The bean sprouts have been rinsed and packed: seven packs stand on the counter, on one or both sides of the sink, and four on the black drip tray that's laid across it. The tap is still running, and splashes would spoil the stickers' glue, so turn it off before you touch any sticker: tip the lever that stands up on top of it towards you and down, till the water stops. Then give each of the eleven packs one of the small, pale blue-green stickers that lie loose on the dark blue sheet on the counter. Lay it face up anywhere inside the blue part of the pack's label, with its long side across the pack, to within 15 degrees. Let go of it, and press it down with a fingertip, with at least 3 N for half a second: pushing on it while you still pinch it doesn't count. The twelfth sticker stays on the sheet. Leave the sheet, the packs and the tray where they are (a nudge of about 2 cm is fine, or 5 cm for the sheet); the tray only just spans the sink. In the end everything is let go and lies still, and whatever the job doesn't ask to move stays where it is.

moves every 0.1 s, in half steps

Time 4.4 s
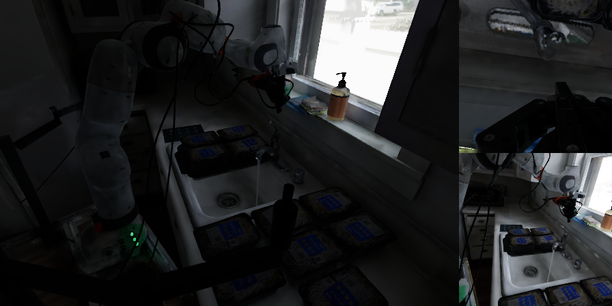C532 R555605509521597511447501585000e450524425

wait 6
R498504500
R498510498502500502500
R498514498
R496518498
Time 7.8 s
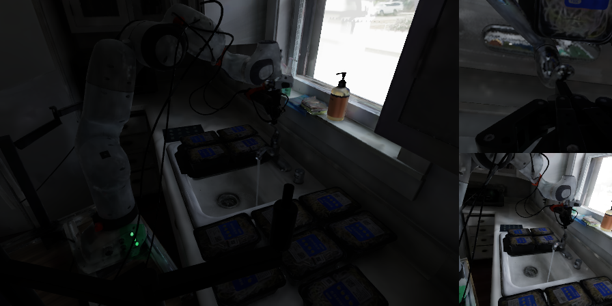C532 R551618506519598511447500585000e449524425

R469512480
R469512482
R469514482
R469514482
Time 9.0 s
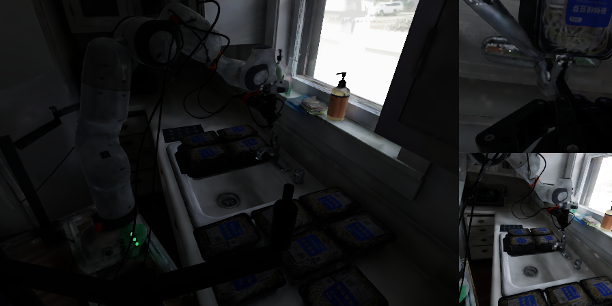C532 R547622503520597512447500585000e446521423

R463520477
R463522477
R460524475
R456528473
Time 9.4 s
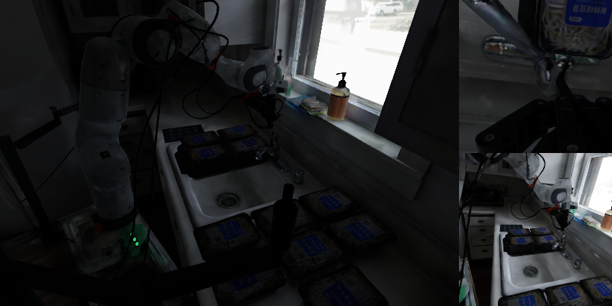C532 R547621503521597513447500585000e446521422

R454530471
R454532471
R456532471
R456532473
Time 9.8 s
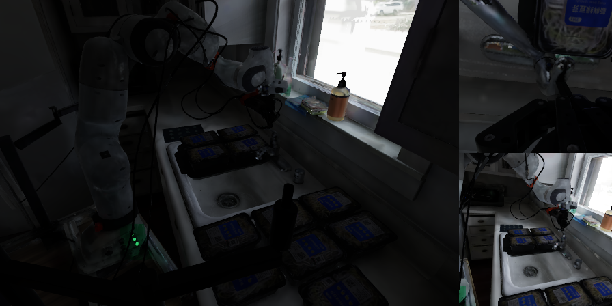C532 R546621503522597514447500585000e445520422

R458532473496500506500
R458532473496500506500
R458532473496500506500
R458532473496500506500
R458532473496500506500
R479506487498500502500
R498480502500500500500
R489464511500494500500
R482448523498488498500
R461450539496478498514
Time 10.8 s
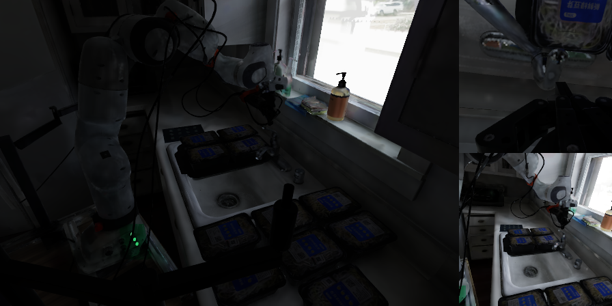C532 R546617505522596514446500584002e444520422

R444456552494470496508
R432476562492468495511
R428492561490468493500
R430502557490470493507
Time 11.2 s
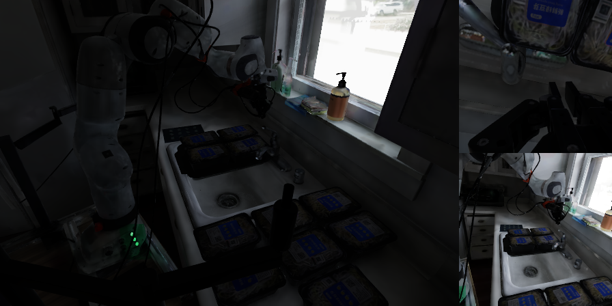C532 R536614516521597515436502577015e442519424

R432510554490470495508
R432518552490470497507
R435524550488472497506
R436530552488472497506
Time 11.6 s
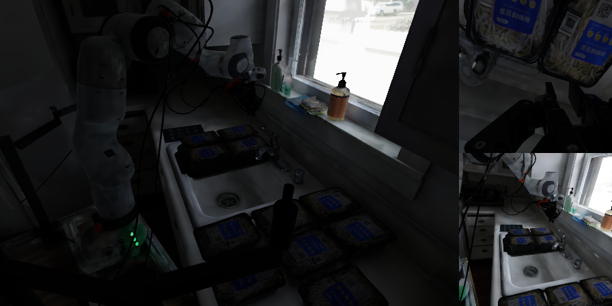C532 R525616525519597514428504569022e440520426

R436532554488472497506
R440532556488472499507
R440532556490470499508
R442532558490470499507
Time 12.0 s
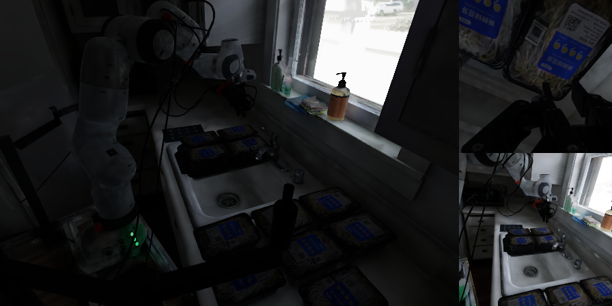C532 R514621534517598512420506560032e440522430

R442532556490470499507
R440532556490470499500
R440532558490470499500
R440532558490470499500
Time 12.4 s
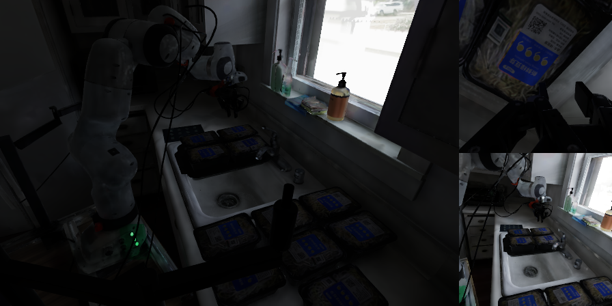C532 R503626542514599510413507550036e440524435

R440532558492470499500
R440534558492470499500
R440534558492472499500
R440534558492470499500
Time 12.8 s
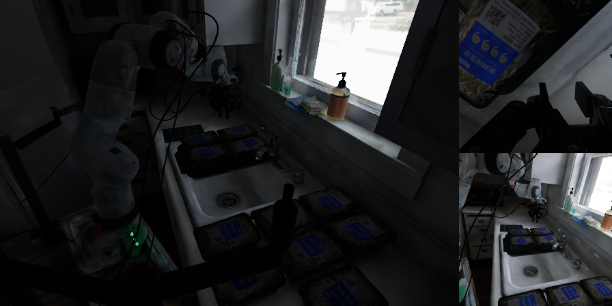C532 R492631550511599508408507539036e440528440

R440534560492470499500
R442532560494470500500
R442532560494470502500
R440534560494470502500
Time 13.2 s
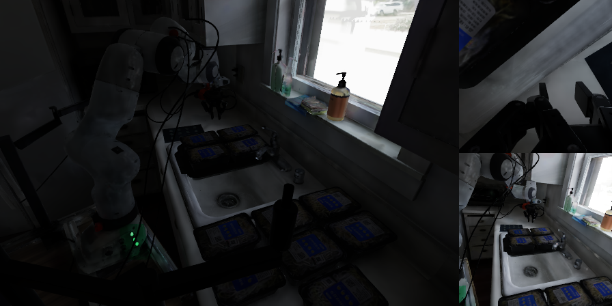C532 R481636558508599506404507527036e440532446

R442534560494470502500
R440534562494470502500
R440534564496470502500
R442534564496472502500
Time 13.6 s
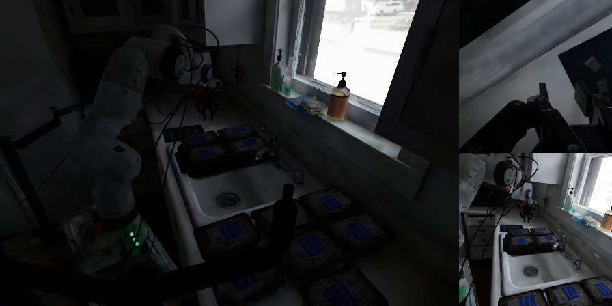C532 R470642566505600503401505515036e439538453

R442536564496472502500
R441536566496470502500
R443536566496470502500
R448538565498472502500
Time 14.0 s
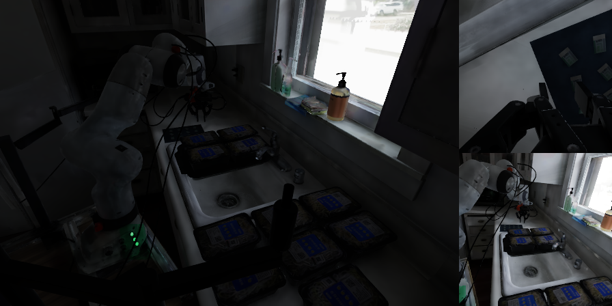C532 R460647574503600501400503503036e438546460

R456536561498474502500
R464532554500476502500
R473526546500480502500
R481520539500482500500
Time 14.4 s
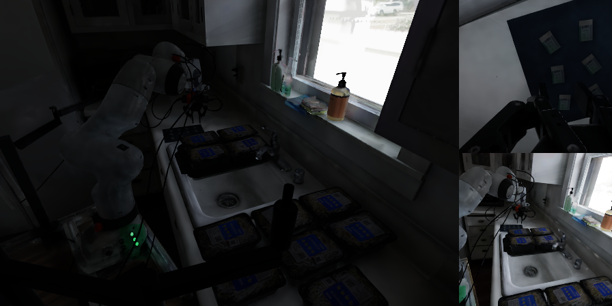C532 R452652580501600500400501495036e436554465

R490512529500486500500
R494510526500488500500
R497510522502488500500
R499510520502488500500
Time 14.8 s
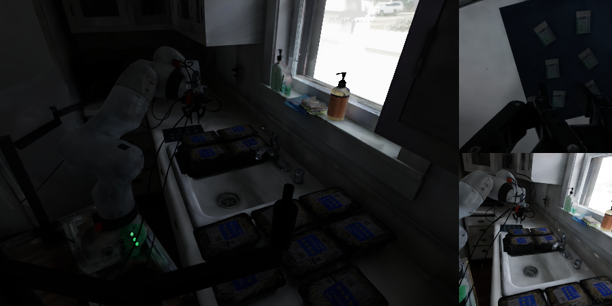C532 R450655583500600499400500491036e435558467

R497512518502488500500
R497512518500488498500
R495512518500490498500
R497508516502490498500
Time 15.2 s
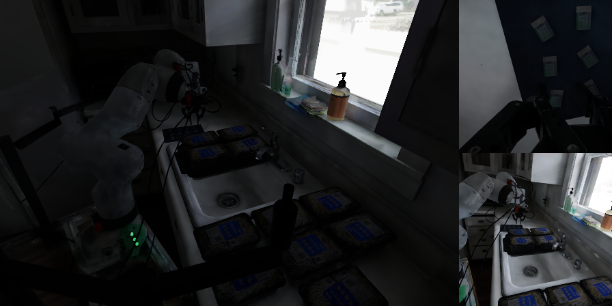C532 R449657584500600499401500489036e435561469

R501504512502492498500
R505500510502492498500
R507498509502494498500
R507496509502494498500
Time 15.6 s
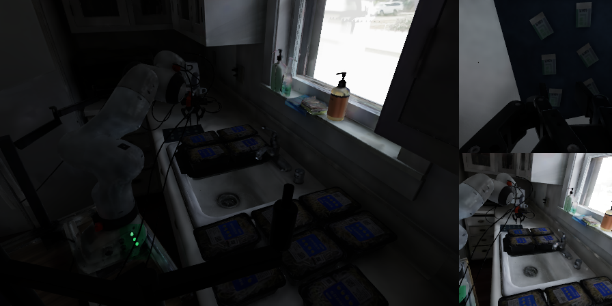C532 R449657585500600499401500488036e435562469

R506498506502494498500
R504498504
hold
hold
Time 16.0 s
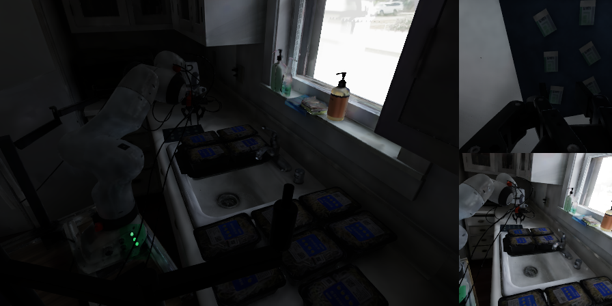C532 R449657585501600500401501486036e435562469

hold
hold
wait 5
R500506504500502500500
R497510508500506500500
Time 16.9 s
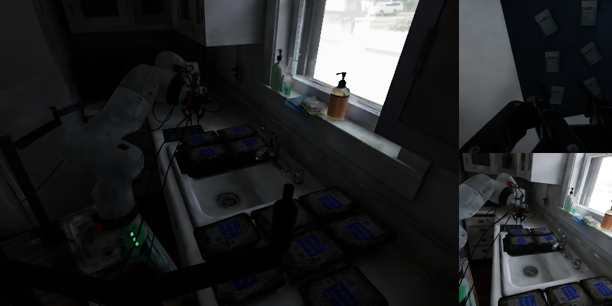C532 R449657585500600500401500485036e435563469

R497512510500508500500
R497514514500510500500
R495514516500514500500
R493512516500514498500
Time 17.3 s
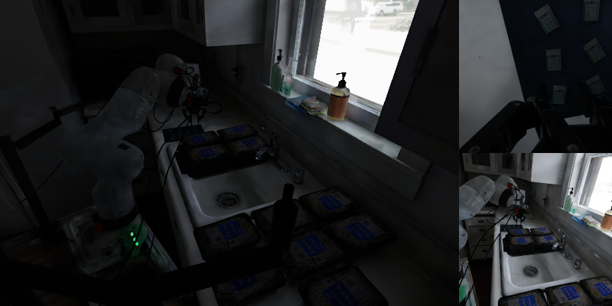C532 R449659587500600500401500488036e435565470

R493512516498514498500
R495512514498514498500
R497512514498514498500
R499512514498516498500
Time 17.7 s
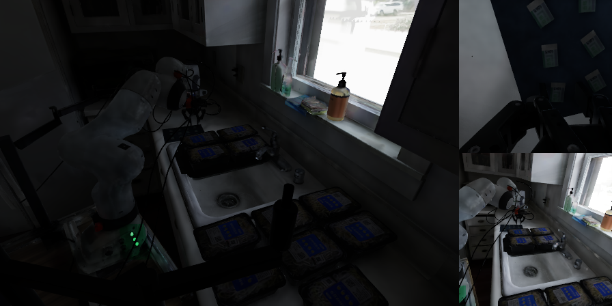C532 R448661588499600500400499492036e434569472

R499514514498516498500
R499512514498514498500
R499512512498512496500
R497510508498510496500
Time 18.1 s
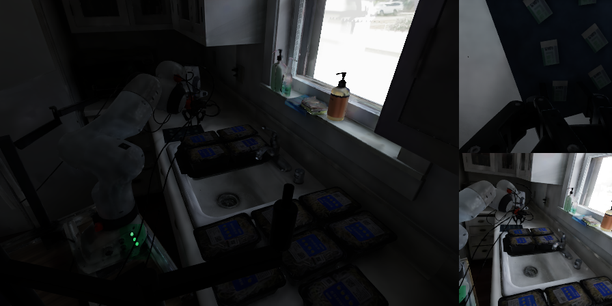C532 R448663590499600500400499496036e434572473

R498510506500508496500
R500508504498506498500
R502508502500506498500
R502508502500506498500
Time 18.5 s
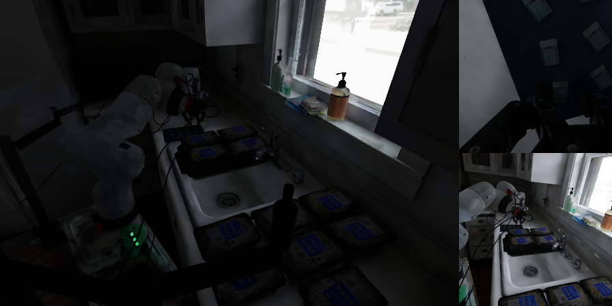C532 R448665590499600499400499497036e433574473

R500510502
R500510504
R500512504
R500514504
R500518504
R500520504
R500524504
R500500500500500500500
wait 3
R500506500
R500510498
R498516496
R498522496
R498522496
R498522494498500500500
R498522494498500500464
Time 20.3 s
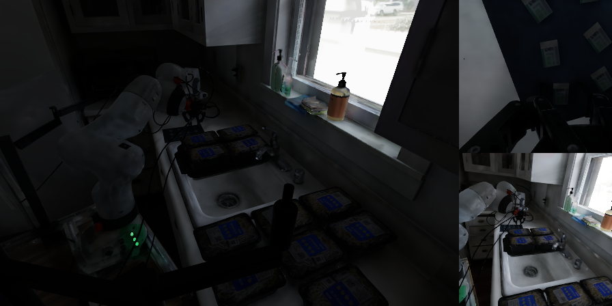C532 R448665590499600499400499497034e433574473

R498522496498500500464
R499508492498502500468
R493494489500504500479
R496480474500504500484
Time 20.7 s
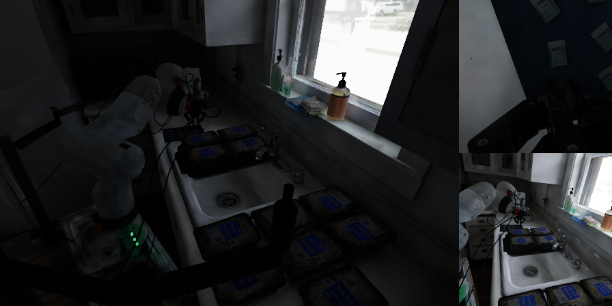C532 R450665590500600499400500497016e434573473

R503466460500502500484
R514448437500500500484
R523436419498498500490
R531422392
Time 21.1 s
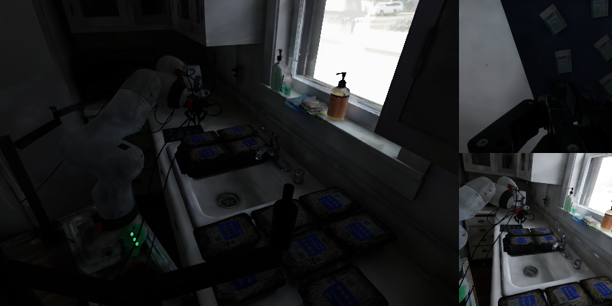C532 R453660586501600500400501496016e436564469

R535416372498494502490
R529422366498494504490
R523430365498494504490
R517440373
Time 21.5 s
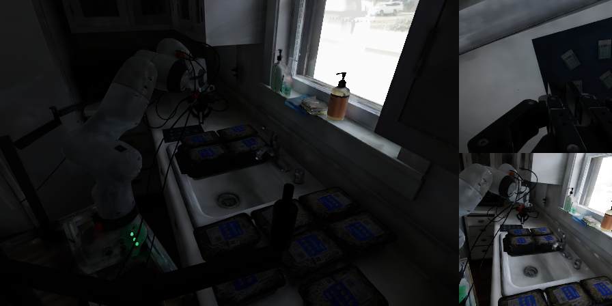C532 R461649572501600499400501494016e440548460

R512448379500494502490
R512452383
R514454387502494502490
R518454387
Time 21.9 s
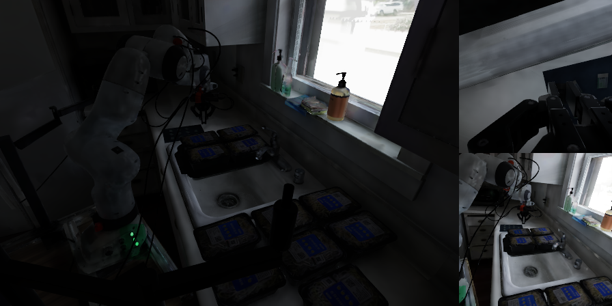C532 R466643559501600498400501491016e441536450

R520454389502496502490
R519456391
R519458391502496500490
R519458391502496500490
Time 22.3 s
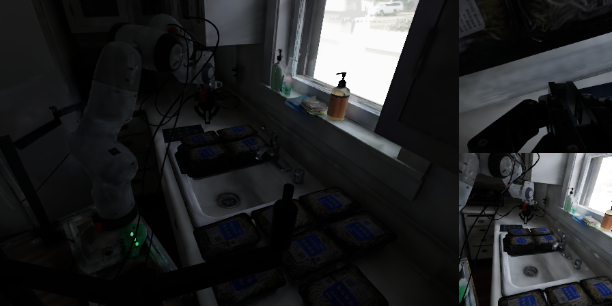C532 R473637546501600498401500488016e440528440

R517460393504494500490
R519462393504496500490
R521464393504496500490
R521466393
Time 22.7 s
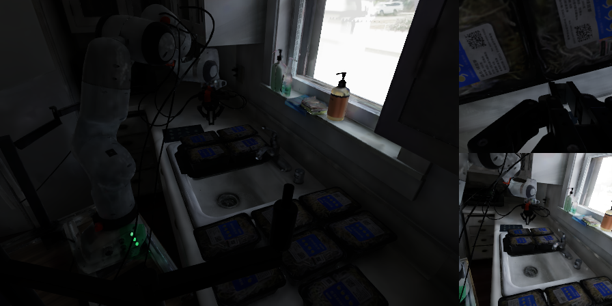C532 R478632533500600498401500486016e437521432

R523468395504496500490
R523468395
R525470395504496498490
R527472396504496498490
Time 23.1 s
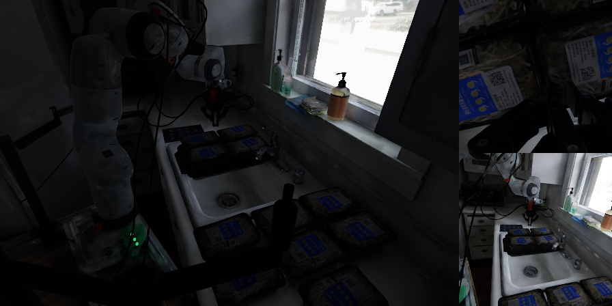C532 R484628521500600498401499483016e433517424

R529474396
R529476398504496498490
R529478398
R529480398504496498490
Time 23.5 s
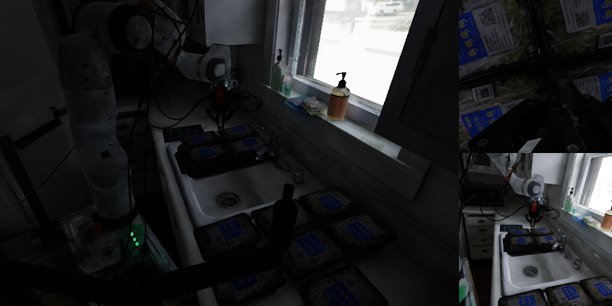C532 R491625507500600497402500480016e429513417

R527480400
R527482400504496498490
R527484400
R527486400504498500490
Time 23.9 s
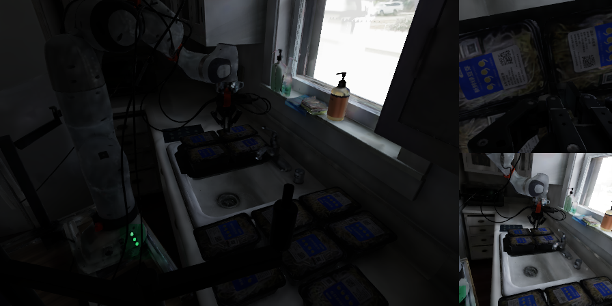C532 R498623494500600497403500477016e425511412

R529488402506498500490
R529490402506496500490
R527490404
R527492404504496498490
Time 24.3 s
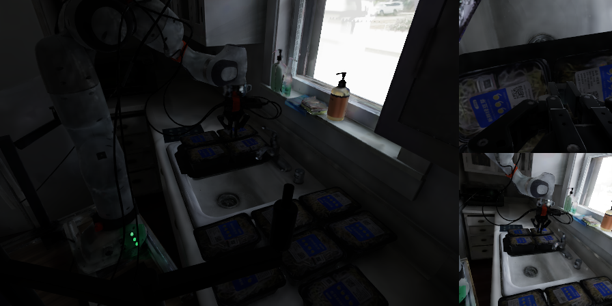C532 R505622480500600498403499475016e423510408

R526494406
R526494408504498498490
R528498408504496498490
R528500408504496498490
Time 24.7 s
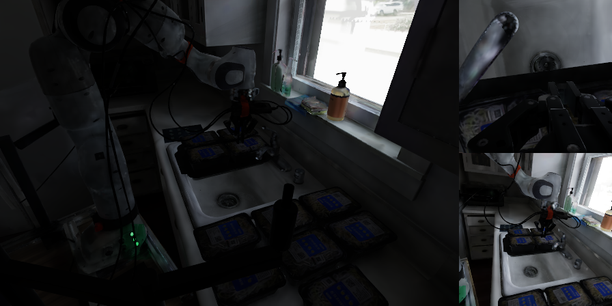C532 R511621469500600498404499473016e422510405

R528502408
R530504408504496498490
R532504410504496496490
R532506410504496496490
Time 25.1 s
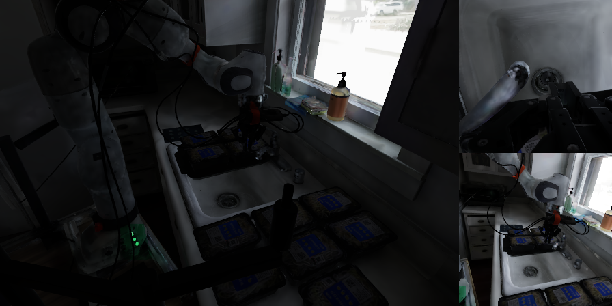C532 R518622454499600498404498471016e422510403

R532508410504496496490
R532510410502496496490
R534512412502496496490
R536516414502496496490
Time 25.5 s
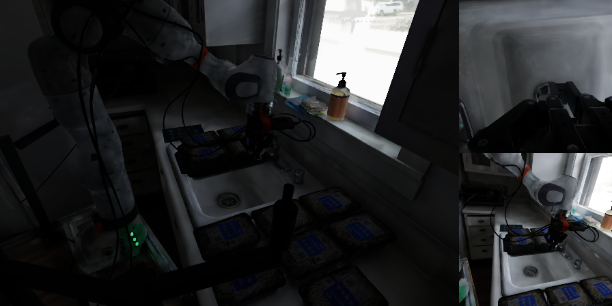C532 R523623443499600499405498469016e423510401

R538520412500496496490
R540524414500494496490
R542528413500494496490
R544528413500494496490
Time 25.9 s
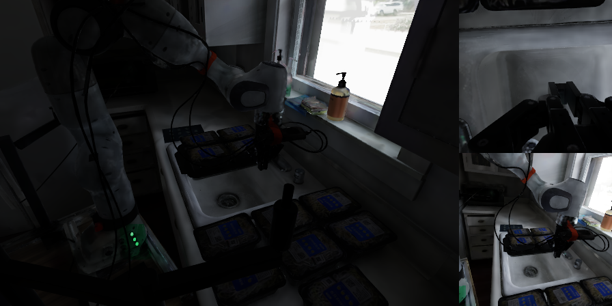C532 R530626428499600500406499466016e426510400

R544528415
R546528417498496498490
R550530417498496498490
R552530419498494498490
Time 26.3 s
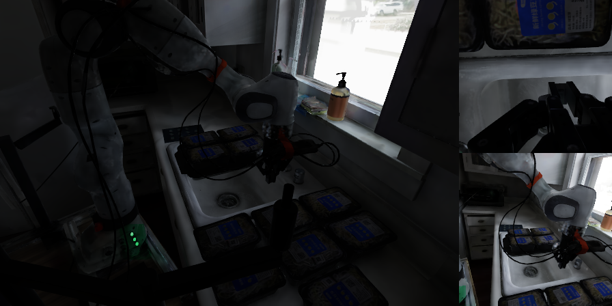C532 R536630415499600500407499464016e431511399

R549534423
R545534431
R540530443500496498490
R535526456
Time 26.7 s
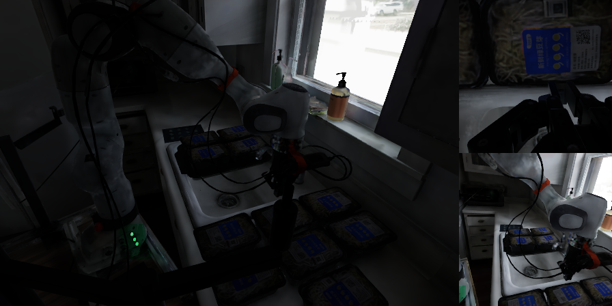C532 R541635405499600498408499461016e437513399

R530520466
R524514478
R517514483
R515514489
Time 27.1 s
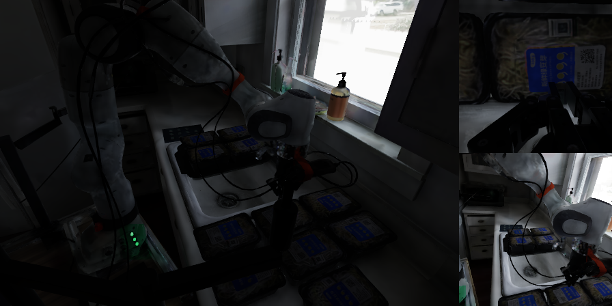C532 R544637401499600497408498460016e440514399

R513514489504500496490
R513516489504500496490
R513516489504500496490
R513516489504502498490
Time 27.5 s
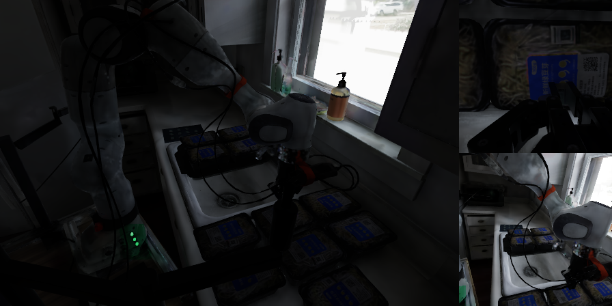C532 R544639399499600497409498459016e442514400

R511512493504502498490
R510506495504502496490
R508502499506502496490
R508500501506502496490
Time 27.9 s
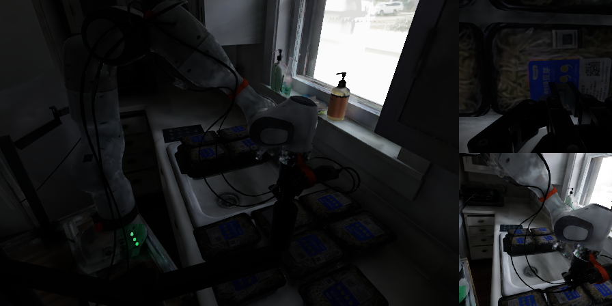C532 R545641398499600498409498459016e443515400

R506500500504504496490
R506500498
hold
hold
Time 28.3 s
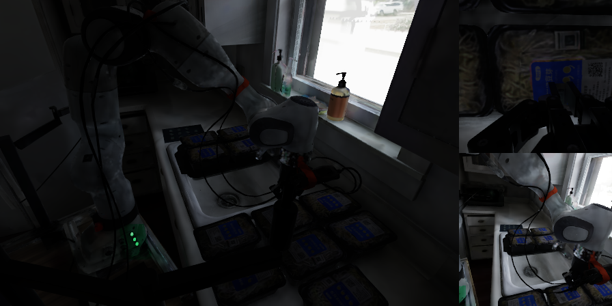C532 R546640398501600499408500460016e443515399

hold
hold
hold
hold
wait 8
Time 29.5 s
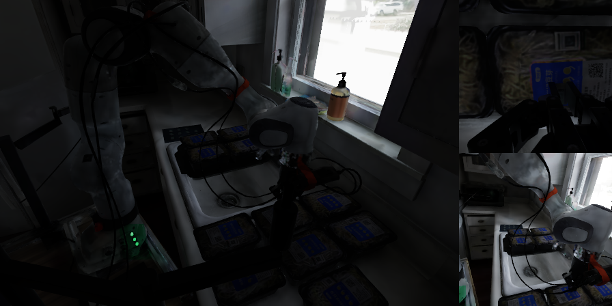C532 R546641398501600499408500460016e443515399

hold
R498504502
R500510502
R500516504
R500520504
R502520504
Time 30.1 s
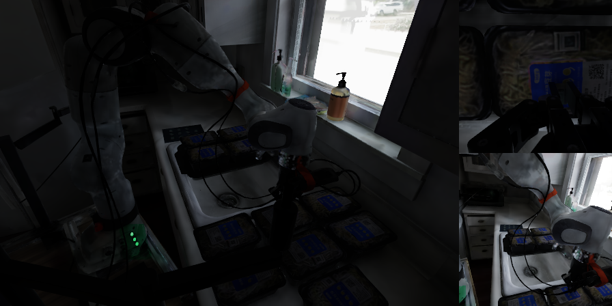C532 R546642398501600499408501460016e443515399

R502520504
R504516504
R504512504
R504510506
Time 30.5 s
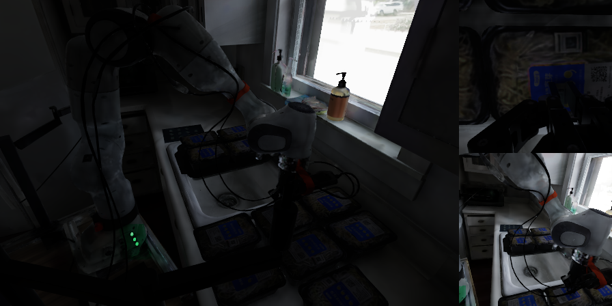C532 R546644398501600499408501460016e444516400

R504506506
R504504506500500502514
R504504506502500502511
R504496506502500502511
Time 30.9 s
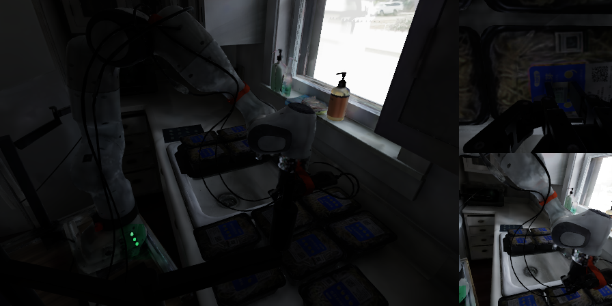C532 R546645398501600499408501460024e445516400

R504488504
R504482502
R502480502
R500480502500500502473
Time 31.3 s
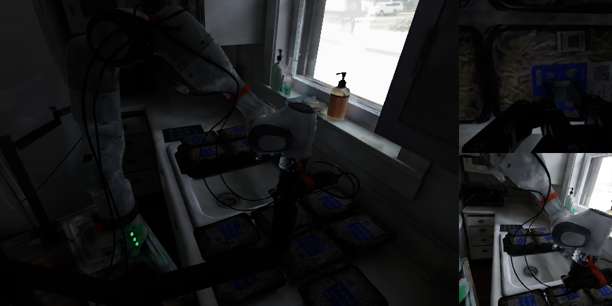C532 R546644398501600500408501460025e445516400

R498482502500500502473
R496490502500500502477
R496498502500500502488
R496502502
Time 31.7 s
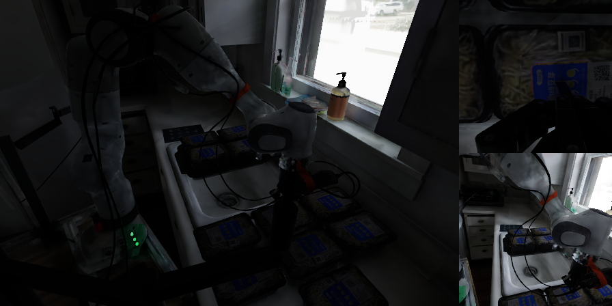C532 R546644398501600500408501460000e445516400

R496506502
R496510500
R496514500
R498516500
